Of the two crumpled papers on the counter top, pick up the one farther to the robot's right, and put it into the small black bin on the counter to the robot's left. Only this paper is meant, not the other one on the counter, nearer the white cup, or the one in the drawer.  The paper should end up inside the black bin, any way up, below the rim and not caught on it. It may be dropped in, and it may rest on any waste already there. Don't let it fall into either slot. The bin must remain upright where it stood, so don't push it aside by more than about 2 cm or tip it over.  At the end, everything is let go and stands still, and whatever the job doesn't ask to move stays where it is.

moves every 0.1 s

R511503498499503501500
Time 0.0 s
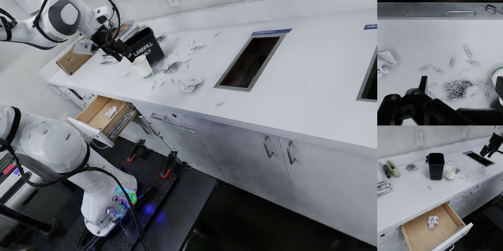C541 R397589456510598517420498560088e360484337

R521505495498506502500
R542510491497512503500
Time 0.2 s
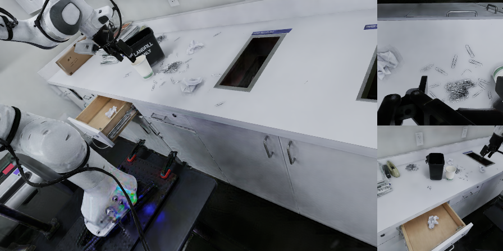C541 R399590455509598516421497562088e360484338

R559514488496517504500
R574519486494521505500
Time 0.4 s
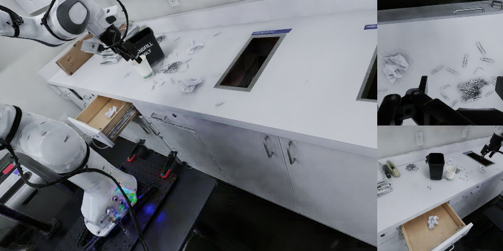C541 R407592453508599514427496568088e362484340

R582522487493523506500
R583528488493524506500
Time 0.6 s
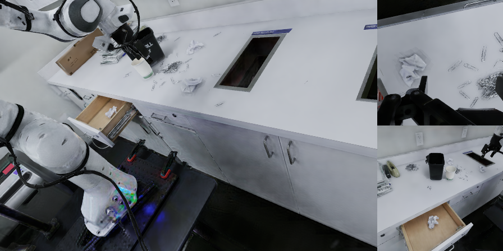C541 R416594450507599512433496574088e364484343

R580533489492524506500
R568536492492522506500
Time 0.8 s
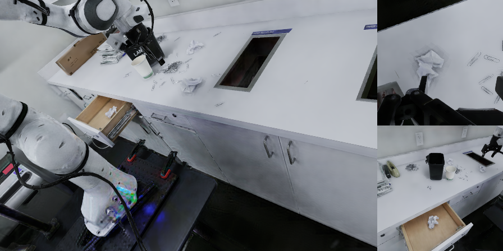C541 R430600447504600507446496584088e371484350

R557536495493519505500
R542532499494515504500
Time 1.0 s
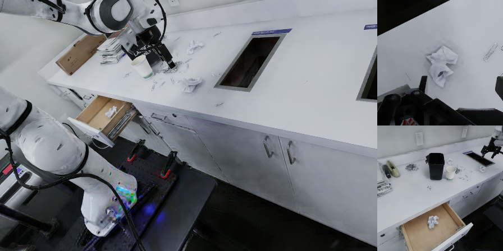C541 R438606445501600504454497589088e377485356

R532526501495512503500
R521515503497508501500
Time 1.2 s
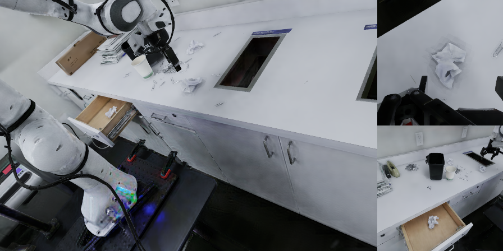C541 R442610445499600502459498591088e382486359

R514506503498504500500
R510500503
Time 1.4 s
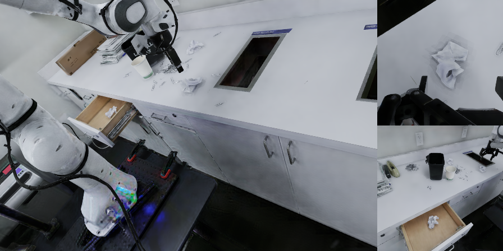C541 R443612445498600501460498592088e383486361

R508497501
R507497500
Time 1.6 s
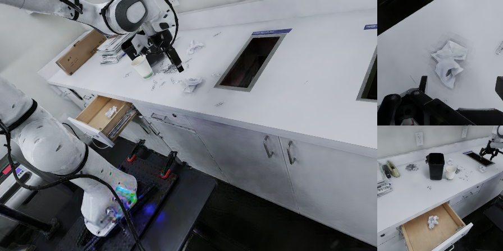C541 R443612446499600501461498592088e384486361

R507497500
R506498499
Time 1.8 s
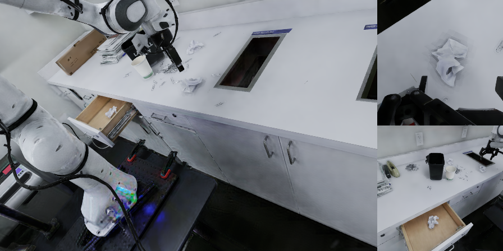C541 R444611446500600501461499592088e384486361

R504499499
hold
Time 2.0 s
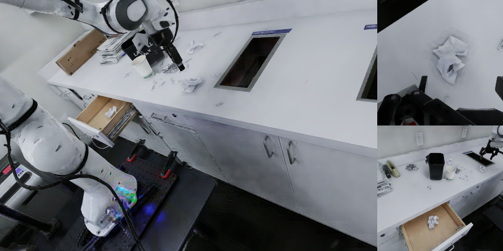C541 R445611446500600501461499592088e384486361

hold
hold
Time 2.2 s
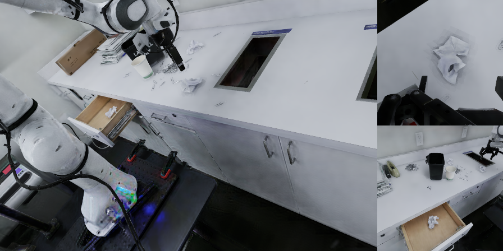C541 R445611446500600501461499592088e384487362

hold
hold
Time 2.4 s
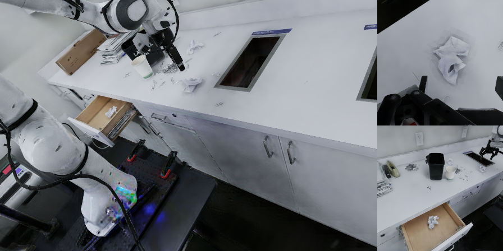C541 R445611446500600500461500592088e384487362

hold
R500509500
R501519499
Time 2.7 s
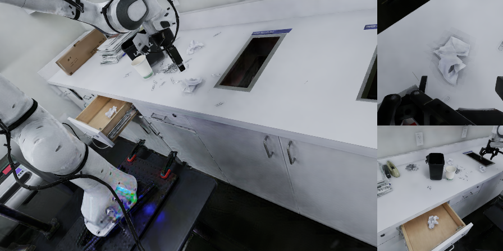C541 R445612445499600500461500592088e384487362

R501533498
R503543499501499499500
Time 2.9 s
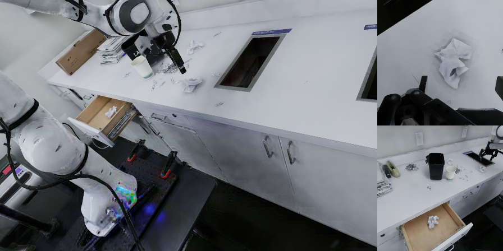C541 R445616445499600499461501592088e386488364

R503548499
R502548499
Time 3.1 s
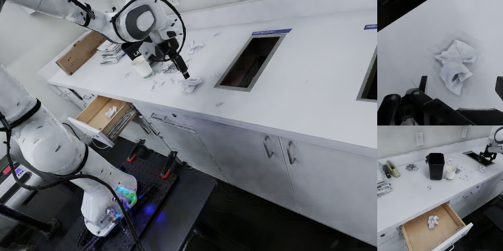C541 R445623445499600499461501592088e389489367

R501542499
R501536500
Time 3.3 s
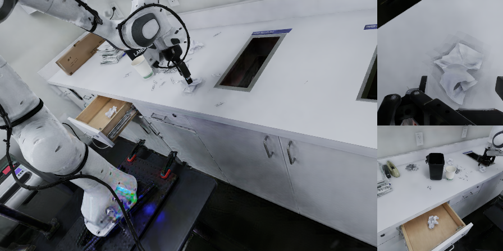C541 R445629445499600498460501592088e392491370

R501527500
R502520499
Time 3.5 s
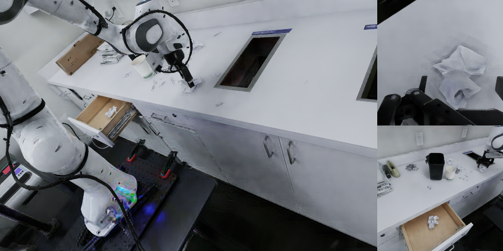C541 R445633445498600498460501592088e394492372

R502512499502500498460
R502507499502500498460
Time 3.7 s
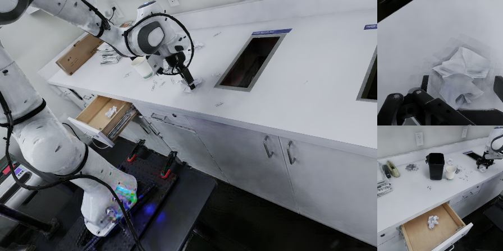C541 R445635445498600498460501592080e395493373

R502503499502500498460
R502502499502500498460
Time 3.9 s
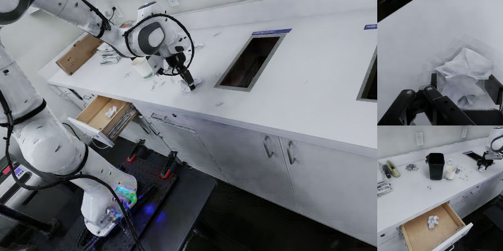C541 R445636445498600498460501592061e396493373

R502502499502500498460
R502502499502500498460
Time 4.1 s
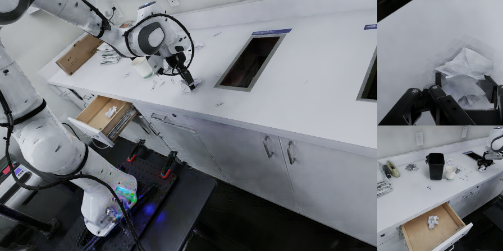C541 R445636445499600498460501592056e396493373

R501502499502500498460
R500502499502500498460
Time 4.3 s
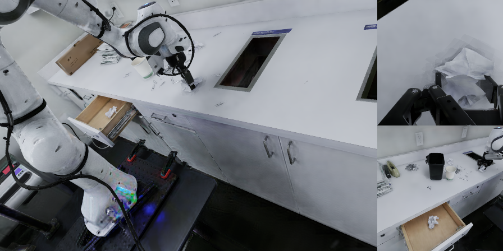C541 R446636445499600499460501592056e396493373

R500502498
R499502498
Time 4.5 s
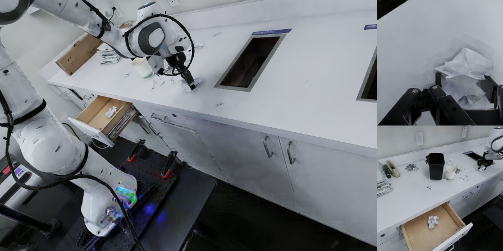C541 R446636445499600499460501592056e396493373

R499502498
R499502498
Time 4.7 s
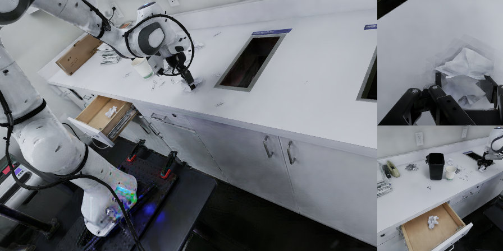C541 R446636445500600499460501592056e395493373

R499490498
R499478498
R497454500
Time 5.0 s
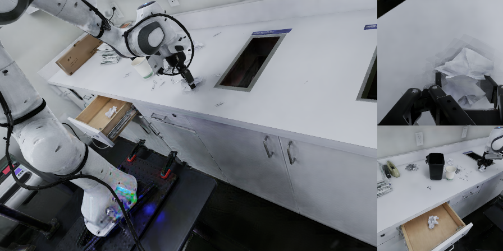C541 R446634446500600500460500592056e395492372

R495433502502500499490
R485416512503500500490
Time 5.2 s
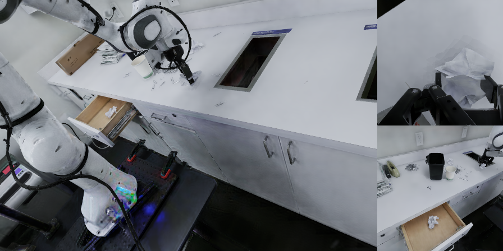C541 R447626446502600500460500592056e391490369

R475407524505500501490
R461414540505499502490
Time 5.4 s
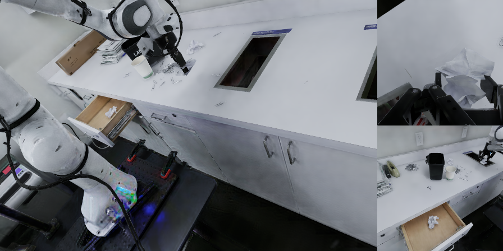C541 R445613451503600503460499592056e386488364

R453425552505499502490
R446443563505500503490
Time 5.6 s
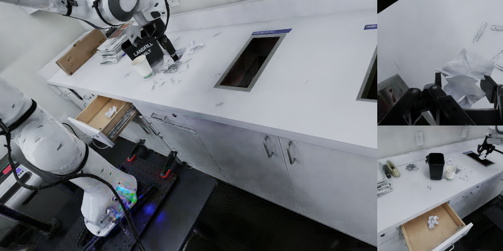C541 R440602459504600506460497591056e381486362

R444458571505500503490
R443467575505501504490
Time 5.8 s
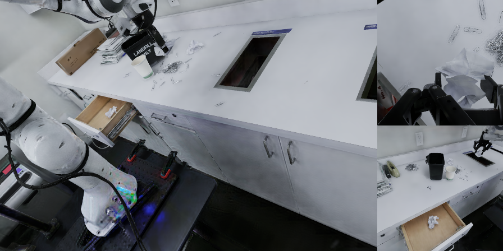C541 R432595469505599509459494591056e380486363

R445472577505501504490
R447475580504500504490
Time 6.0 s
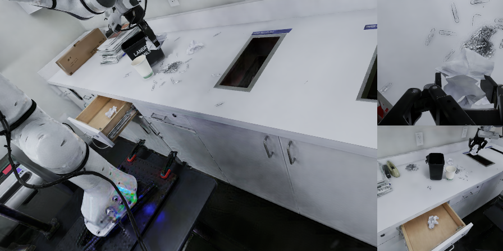C541 R423590480505599513460490591056e380487366

R448476581504500504490
R450481582503500503490
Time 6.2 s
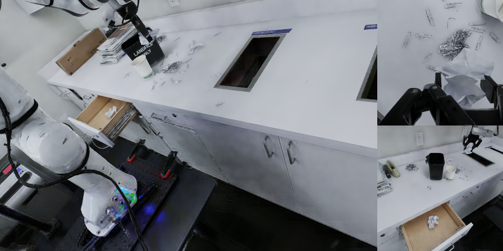C541 R415586491504599516460487591055e381489370

R450485584503500502490
R450493585503500502490
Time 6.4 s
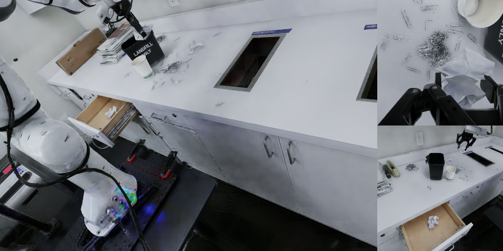C541 R408584503504598519460484590055e382491377

R449499586503500502490
R450508585502500502490
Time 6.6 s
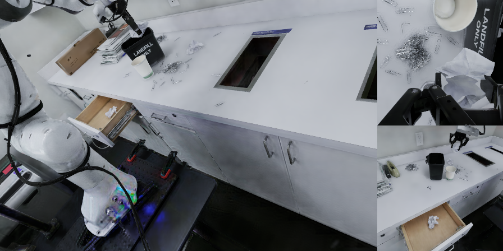C541 R402583512504598521460482590055e383494382

R451513584502500501490
R457516575
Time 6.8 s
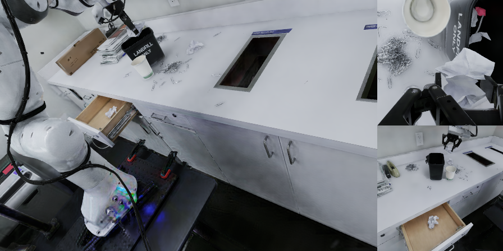C541 R393585526504597523460480589055e384501393

R462517567
R472514553
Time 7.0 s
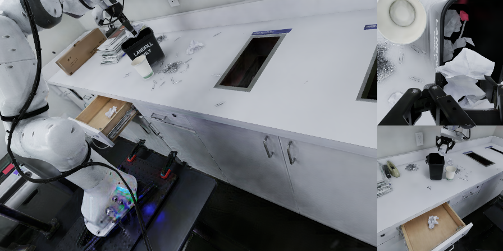C541 R387589535503597524460480589055e383507400

R479510543
R487504529
